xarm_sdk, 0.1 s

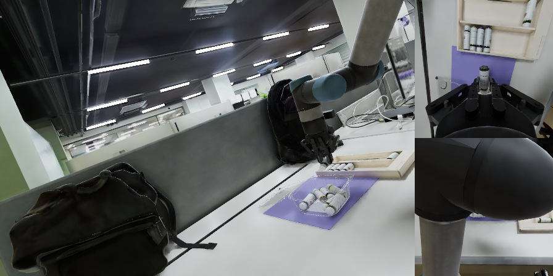R 555 -118 111, 6 -2 -100, -99 -12 -6, 21. Camera 71 598 381, 86 -51 -5, -49 -79 -37
arm.set_servo_cartesian([554.5, -118.0, 110.7, -176.8, -1.3, -83.4])
arm.set_gripper_position(212)

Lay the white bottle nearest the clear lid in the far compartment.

arm.set_servo_cartesian([522.4, -229.7, 81.5, -193.8, 4.5, -89.1])
arm.set_gripper_position(5)
